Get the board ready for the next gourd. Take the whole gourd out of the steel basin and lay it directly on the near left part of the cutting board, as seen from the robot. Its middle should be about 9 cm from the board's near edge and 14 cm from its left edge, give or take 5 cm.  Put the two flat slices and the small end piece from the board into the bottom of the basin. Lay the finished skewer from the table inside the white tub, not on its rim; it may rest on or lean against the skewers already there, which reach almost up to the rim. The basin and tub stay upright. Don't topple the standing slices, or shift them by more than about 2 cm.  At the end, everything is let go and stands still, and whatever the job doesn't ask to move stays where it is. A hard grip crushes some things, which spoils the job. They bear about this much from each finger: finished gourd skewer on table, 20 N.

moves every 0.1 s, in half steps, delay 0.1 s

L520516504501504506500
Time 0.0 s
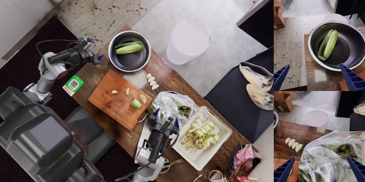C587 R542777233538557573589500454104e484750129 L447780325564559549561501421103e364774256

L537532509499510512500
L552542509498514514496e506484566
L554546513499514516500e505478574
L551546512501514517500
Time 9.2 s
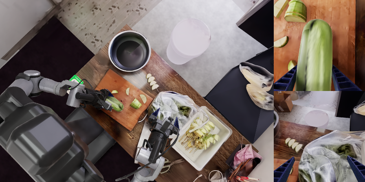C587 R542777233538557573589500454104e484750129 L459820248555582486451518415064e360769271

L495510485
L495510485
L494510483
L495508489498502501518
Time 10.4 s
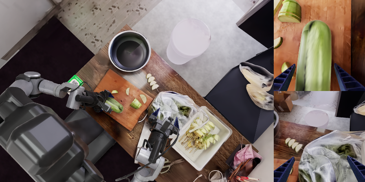C587 R542777233538557573589500454104e484750129 L459821245555583486450518415080e359769270

hold
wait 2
L501476502
L502450504
L509442509496484500500
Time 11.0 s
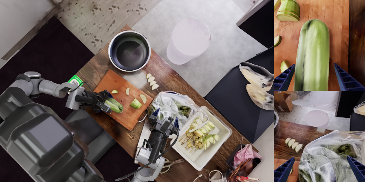C587 R542777233538557573589500454104e484750129 L457819245553583486450517415080e360769269

L509452511493468503500
L507462516492464506495
L508464518492464506495
L510468526494464505491
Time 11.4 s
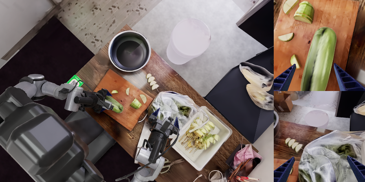C587 R542777233538557573589500454104e484750129 L458810247552585493469511406077e365771267

L513472529494466505494
L514482535492464506491e541494517
L515490537492464506494e537490529
L511504539495466509492
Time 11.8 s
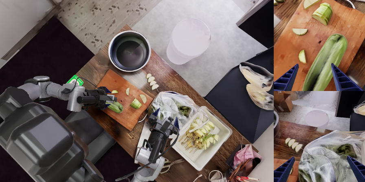C587 R542777233538557573589500454104e484750129 L461806253549587501495504400066e372772265

L511512534493466508494
L509522529493466508491e521494512
L507528525493464508494e520490519
L506530517494470507492
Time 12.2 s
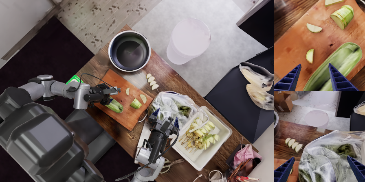C587 R542777233538557573589500454104e484750129 L462810260542590508522498402056e378771266

L505526511496474506494
L503520507495478504500e514492516
L501512506497488503500e509486533
L502508508501492502500
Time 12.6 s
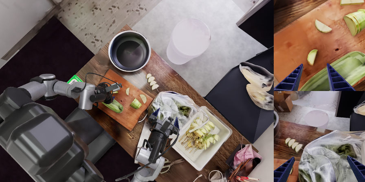C587 R542777233538557573589500454104e484750129 L463815261537592511539496408050e380770267

L502510504498490501500
L501512502497490503500e508490518
L502512504497488503500e512486527
L503510507499490503500
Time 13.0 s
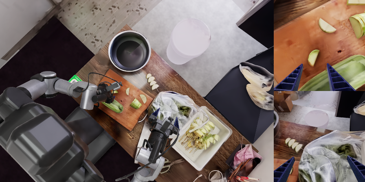C587 R542777233538557573589500454104e484750129 L463817262534593513546495412050e382768270

L502510504499490503500
L503506501498494501500
Le504488523
Le502488523
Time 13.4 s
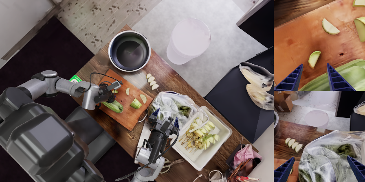C587 R542777233538557573589500454104e484750129 L463819262532594513551495414050e383768271

L502498505
hold
hold
hold
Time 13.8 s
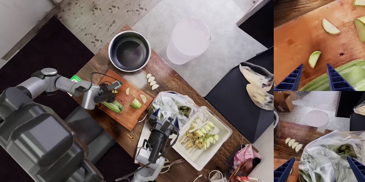C587 R542777233538557573589500454104e484750129 L463819263532594513551495414050e384766274

hold
L501504502500500500494
L501508502500502500494
L501512502
L498514501500504500500e500488524
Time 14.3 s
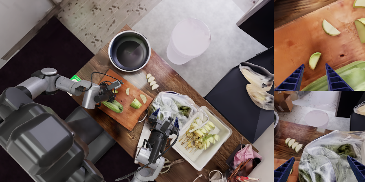C587 R542777233538557573589500454104e484750129 L464819263532594513551495414045e383766275

L498514501e500484529
L502512504
L502512499500504500500
L501512502
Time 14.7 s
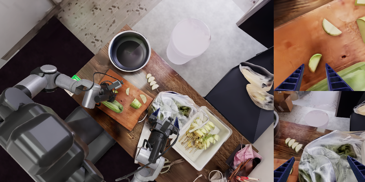C587 R542777233538557573589500454104e484750129 L464822263533594512549494413044e383764278

L499514503501504502500
L498514501e501492513
L498514501500504500500e502492514
L501512502
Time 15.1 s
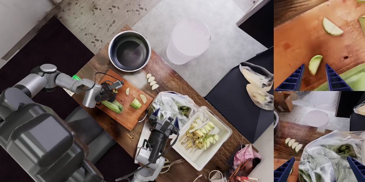C587 R542777233538557573589500454104e484750129 L464824264533594512547494412044e383764279

L500512500501504502500
L500512500
L501510497
L498508496
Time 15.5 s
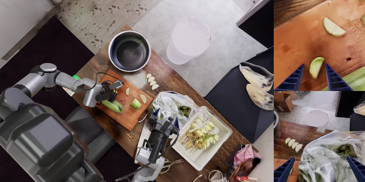C587 R542777233538557573589500454104e484750129 L465827264533594512546495411044e383763280

L499508498
L497510499
L500500500
L500500500
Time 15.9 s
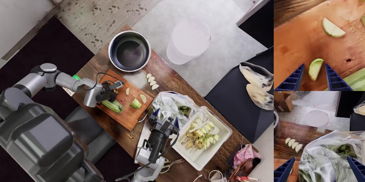C587 R542777233538557573589500454104e484750129 L465827264533594512545495411044e383763279

hold
hold
L500500500499500498465
L500500500499500498465
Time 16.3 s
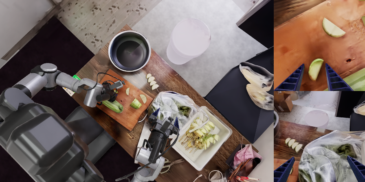C587 R542777233538557573589500454104e484750129 L465827264533594512545495411037e384763279

L498500501500500500479
L499500498500500500494
L499500498500500500494
L502500499500500500494
L504482518500500500504
L508464536
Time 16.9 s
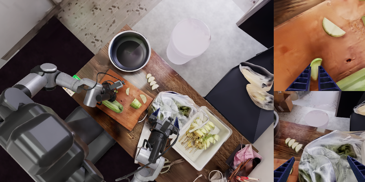C587 R542777233538557573589500454104e484750129 L465827265533594511545495411016e383763280

L515442561
L517434571501496497500
L514458551
L507486515
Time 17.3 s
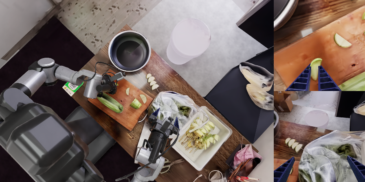C587 R542777233538557573589500454104e484750129 L467817276533594512547495412016e384759286

hold
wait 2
L506482519500502500500
L512464541500504500500
L517460565
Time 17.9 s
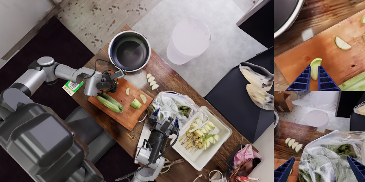C587 R542777233538557573589500454104e484750129 L468814278533594511545494411016e385757288

L516466568500502500500
L516468568500504500500
L509480544
L510488546
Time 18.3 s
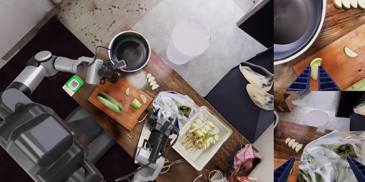C587 R542777233538557573589500454104e484750129 L471807291534594510543494410016e387751293

L513490558500502500500
L518484578502502499500e509466524
L511490548e507476516
L508510547
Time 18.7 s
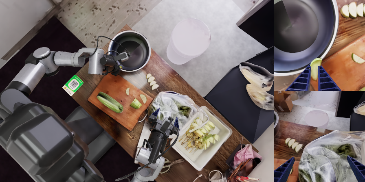C587 R542777233538557573589500454104e484750129 L474805301534593510541494409016e388747296

L513528553500502500500
L513534567501502502500
L508520541
L505530535500500500500
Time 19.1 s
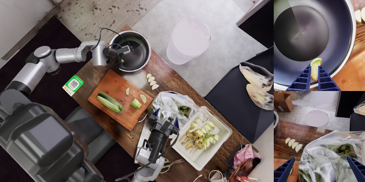C587 R542777233538557573589500454104e484750129 L476810312534594510539495408016e390745297

L511544539
L507556549498502501500
L508552541
L502546534
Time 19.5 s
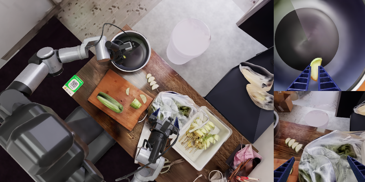C587 R542777233538557573589500454104e484750129 L478818320535593508536495407015e394744295

L503538525501500502500
L500528520
L500522515
L501520513
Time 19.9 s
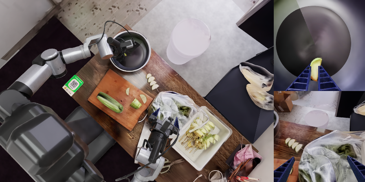C587 R542777233538557573589500454104e484750129 L479825324534594508536495407015e399744293

L501518511
L500514509
L502510508
L502508505
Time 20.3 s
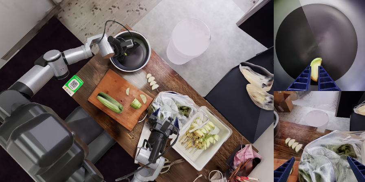C587 R542777233538557573589500454104e484750129 L479829326534594508536495407015e402743292

L501508506
L501510506
L502508508
L502504504499500498519
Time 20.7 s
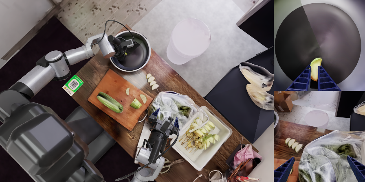C587 R542777233538557573589500454104e484750129 L479831327534594508536495407015e404743291

L501500502499500498519
L499500503500500500512
hold
hold
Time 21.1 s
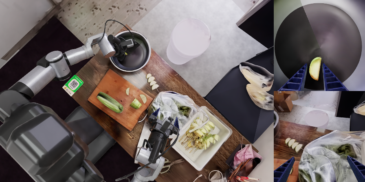C587 R542777233538557573589500454104e484750129 L480831327534594508536495407033e405742290

hold
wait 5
L499478489
L502456479
L503434463505494496500
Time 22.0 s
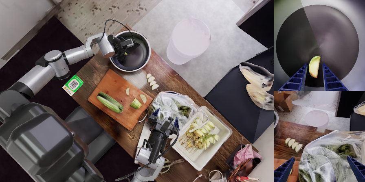C587 R542777233538557573589500454104e484750129 L480828326534594508537494407033e402743292

L503422448507486492500
L503426430507486490505
L505432419507486490505
L503454420507488492505
